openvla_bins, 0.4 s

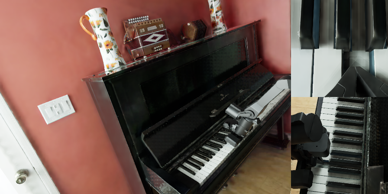R 495 245 879, -2 76 65, 79 -39 48, 0. Camera 627, -28 -91 -30

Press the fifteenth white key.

119 111 119 125 129 131 119
